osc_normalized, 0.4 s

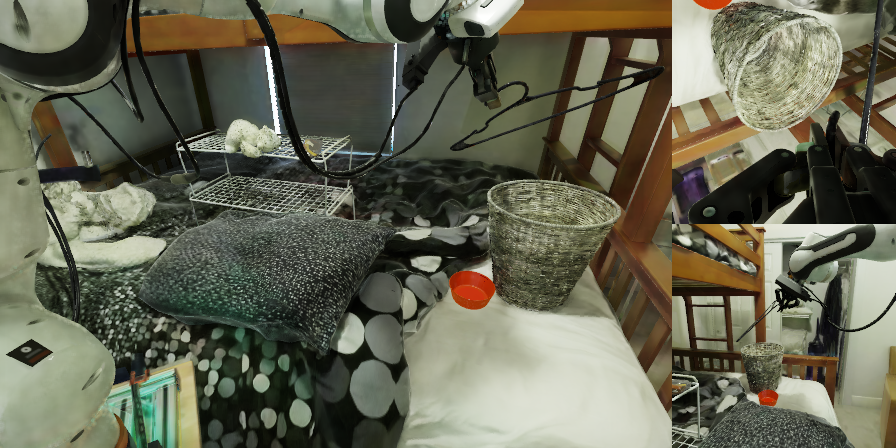R 763 145 510, 62 10 -78, 54 67 51, 9. Camera 233 -357 629, 32 81 -48, 92 -39 -5

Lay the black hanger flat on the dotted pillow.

[-0.571, 0.153, -0.206, 0.211, 0.111, 0.367, 0.99]
